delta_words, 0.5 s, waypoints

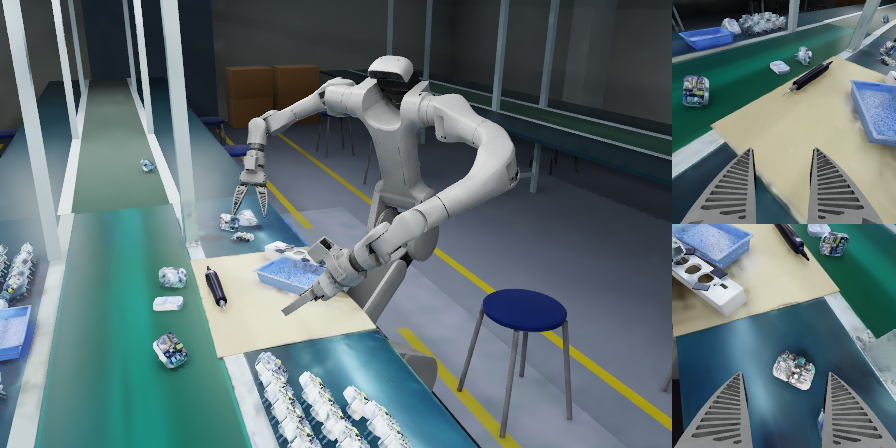R -326 748 2167, -8 85 -51, -100 -5 6, 104. L -104 733 1412, -64 66 39, 47 -7 88, 75. Base. Camera 840, 0 34 94, 100 0 0

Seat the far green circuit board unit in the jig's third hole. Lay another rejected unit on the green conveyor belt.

R left 18 down 1 away 32 cw 8 open 2 L right 2 down 5 near 57 ccw 6 tipleft 4 open 1 B500500500
